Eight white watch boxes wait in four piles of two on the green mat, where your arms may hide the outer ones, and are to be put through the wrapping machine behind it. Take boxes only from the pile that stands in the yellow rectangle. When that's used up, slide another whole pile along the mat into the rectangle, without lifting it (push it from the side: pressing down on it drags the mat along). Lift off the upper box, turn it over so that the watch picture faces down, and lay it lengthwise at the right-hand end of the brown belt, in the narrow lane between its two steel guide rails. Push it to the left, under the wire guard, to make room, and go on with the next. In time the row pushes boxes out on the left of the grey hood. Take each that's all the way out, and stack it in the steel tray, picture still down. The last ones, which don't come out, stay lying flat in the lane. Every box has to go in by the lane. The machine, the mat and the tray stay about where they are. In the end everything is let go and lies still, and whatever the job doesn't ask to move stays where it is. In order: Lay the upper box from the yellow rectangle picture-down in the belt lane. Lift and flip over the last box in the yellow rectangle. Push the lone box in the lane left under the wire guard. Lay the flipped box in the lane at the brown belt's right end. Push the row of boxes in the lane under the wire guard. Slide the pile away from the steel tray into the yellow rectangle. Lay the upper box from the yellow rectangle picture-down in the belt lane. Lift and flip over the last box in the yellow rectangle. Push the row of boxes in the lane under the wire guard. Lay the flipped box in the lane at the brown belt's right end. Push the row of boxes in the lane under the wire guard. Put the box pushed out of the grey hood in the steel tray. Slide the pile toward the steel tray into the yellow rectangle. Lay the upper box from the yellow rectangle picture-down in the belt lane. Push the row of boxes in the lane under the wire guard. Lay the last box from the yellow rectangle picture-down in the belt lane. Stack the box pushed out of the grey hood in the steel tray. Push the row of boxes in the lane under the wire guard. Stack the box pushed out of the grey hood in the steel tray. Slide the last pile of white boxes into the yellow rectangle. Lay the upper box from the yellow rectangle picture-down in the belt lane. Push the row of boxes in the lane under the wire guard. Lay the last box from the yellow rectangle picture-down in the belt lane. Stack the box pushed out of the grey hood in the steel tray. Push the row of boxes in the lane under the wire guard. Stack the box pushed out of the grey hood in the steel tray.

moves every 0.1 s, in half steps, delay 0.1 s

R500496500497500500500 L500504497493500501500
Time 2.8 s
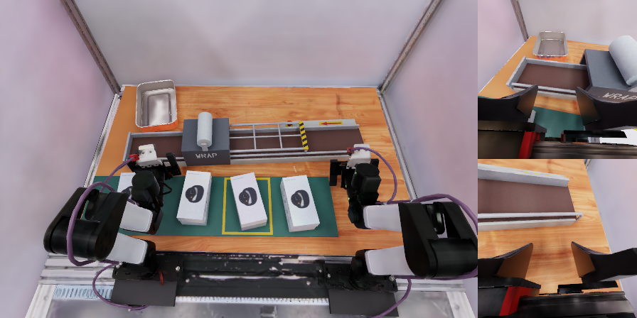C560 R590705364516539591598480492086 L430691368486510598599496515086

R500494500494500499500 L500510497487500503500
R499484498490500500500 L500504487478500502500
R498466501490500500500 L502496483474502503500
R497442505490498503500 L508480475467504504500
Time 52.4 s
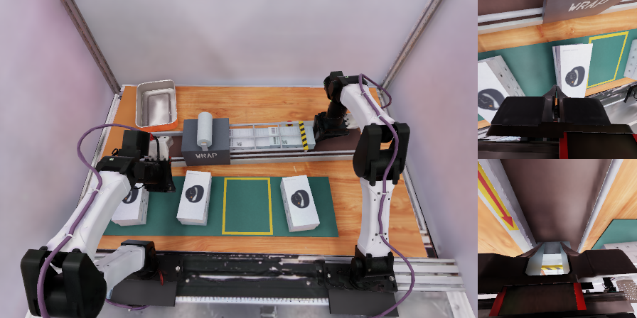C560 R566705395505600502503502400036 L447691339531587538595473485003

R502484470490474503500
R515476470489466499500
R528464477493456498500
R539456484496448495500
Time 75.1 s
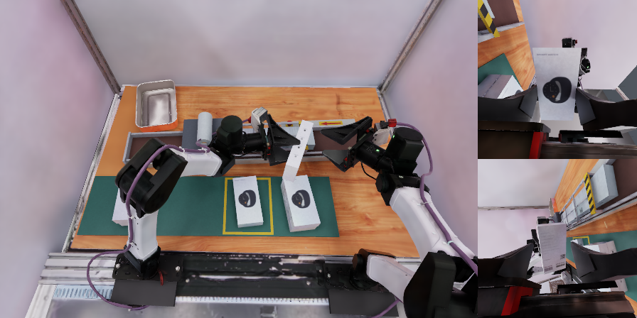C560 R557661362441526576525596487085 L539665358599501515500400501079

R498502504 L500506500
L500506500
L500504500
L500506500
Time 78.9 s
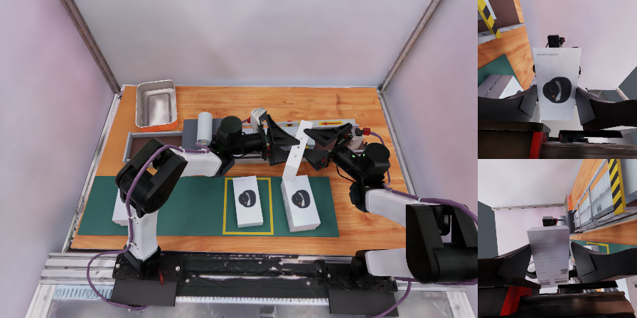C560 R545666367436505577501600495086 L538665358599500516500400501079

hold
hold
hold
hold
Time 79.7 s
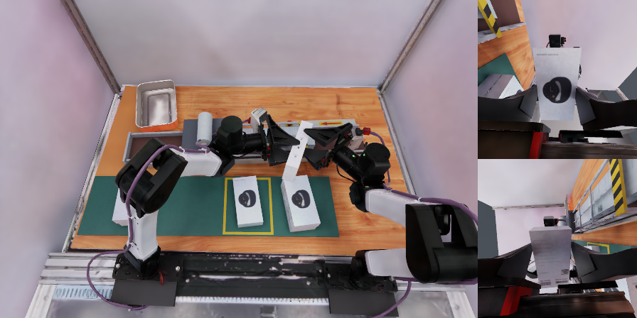C560 R545666367436504577501600495086 L539666358599501515501400502079

hold
R503496500502500499481 L502500499
R503494500502502499481 L502500496
R502494499502502499486 L500500497500500500514
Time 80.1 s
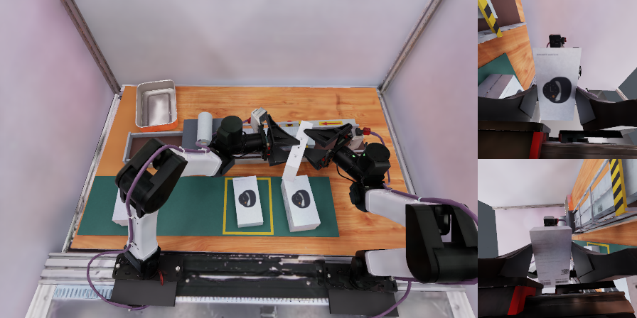C560 R545666367436504577501600495080 L539666358599502515501400502079

R499494498503500500488 L500500500498498501508
R499496498502500499488 L497500503500498500507
R499496498503500500488 L497502503
R503498500500502500490 L497502505
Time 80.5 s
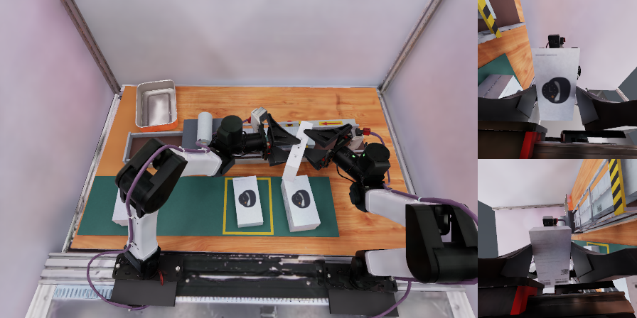C560 R545666367437505577501600495079 L539665359599501515501400502085

R510498502 L495502507
R523506510496508498490 L490502513498496501500
R534514514492512496490 L487504518498494501500
R549528519480518491490 L477506529498490501500
R559542522471524483490 L469508538498488504500
R563546524461526475490 L460514540499486508500
R564546525458528467490 L453518538500482513500
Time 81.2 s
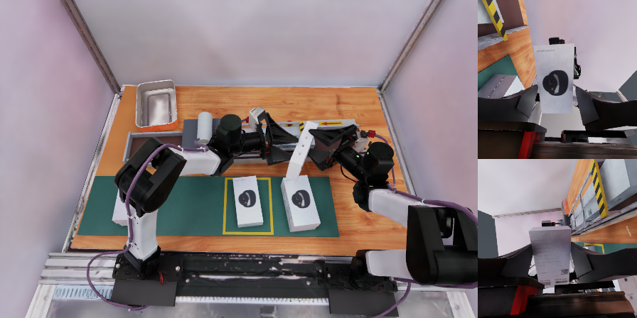C560 R550670369442513581502599486079 L537667361598503518503400503086

R561528525458528467490 L453532515500484523500
R559510525465526466490 L456542490499486531500
R559506522465526466490 L452554472499486540500
R562508519464526468490 L448570465497486544500
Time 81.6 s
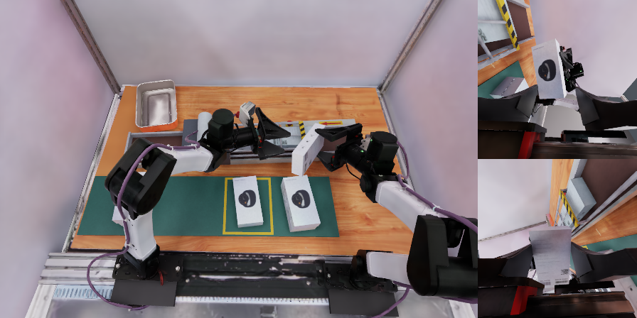C560 R558676373457537582513593465079 L531666365597508524509400499086

R563510518462528466490 L446580461495484548500
R563512518461528467490 L445588460493484549500
R565518517458528467490 L443590458493484549500
R564524515455528467490 L442590460495484551500
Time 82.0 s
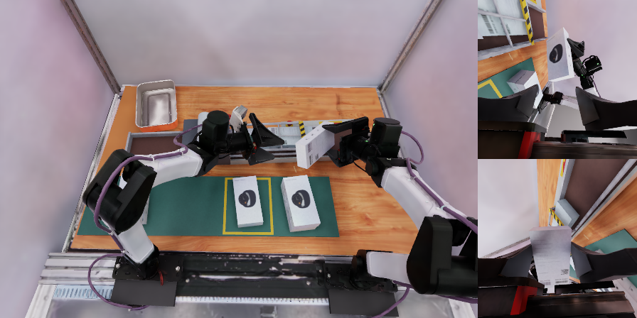C560 R566678376474556578521583447079 L525669361592523531525403497086

R563522511455526467490 L442590457495484551500
R562518509457526465490 L444590453493486552500
R563514505457526465490 L441592450493486552500
R562514504456526464490 L439592449493486552500
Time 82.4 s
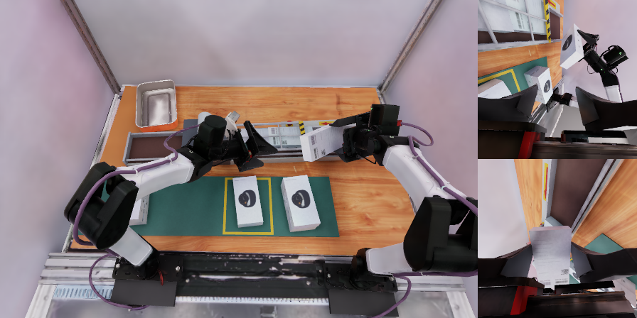C560 R575682380493574567523566429079 L518674357585538537542409498086

R560512501454526465490 L436594449494484553500
R557512498454526465490 L436592449494484553500
R557510495454526465490 L433590449494484553500
R559508491451528465490 L430590451494484553500
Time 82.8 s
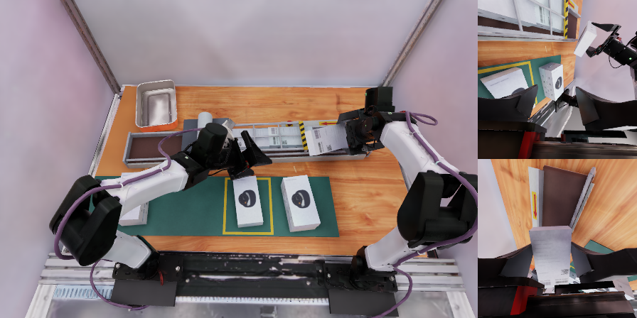C560 R583686384512586550523546414079 L513679351574552542558418499086

R558506492454528465490 L425590452494482553500
R558506492454528465490 L425588452496482555500
R556508490454528465490 L424586451497484554500
R556508493454528465490 L424584451497484554500
